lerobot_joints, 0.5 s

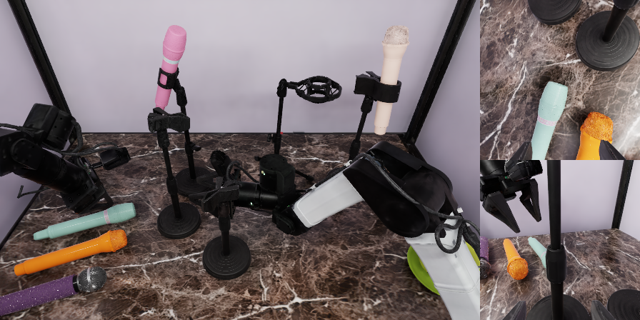R joints 48 134 76 57 -35 -1, 353 89 124, 18 98 -3, 98 -18 -1, 55. L joints -14 78 58 -41 9 38, 318 293 143, 42 -27 -86, -77 -61 -18, 56. Camera -171 -21 648, 77 2 -64, 2 -100 -1
{"right_j1.pos": 48.1, "right_j2.pos": 134.4, "right_j3.pos": 75.5, "right_j4.pos": 56.5, "right_j5.pos": -35.0, "right_j6.pos": -1.0, "right_grip.pos": 59, "left_j1.pos": -13.6, "left_j2.pos": 77.7, "left_j3.pos": 58.4, "left_j4.pos": -41.1, "left_j5.pos": 9.4, "left_j6.pos": 38.0, "left_grip.pos": 59}

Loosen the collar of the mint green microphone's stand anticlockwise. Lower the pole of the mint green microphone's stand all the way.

{"right_j1.pos": 48.1, "right_j2.pos": 134.4, "right_j3.pos": 75.5, "right_j4.pos": 56.5, "right_j5.pos": -35.0, "right_j6.pos": -1.0, "right_grip.pos": 59, "left_j1.pos": -22.7, "left_j2.pos": 64.0, "left_j3.pos": 42.2, "left_j4.pos": -15.0, "left_j5.pos": 0.9, "left_j6.pos": 16.8, "left_grip.pos": 59}
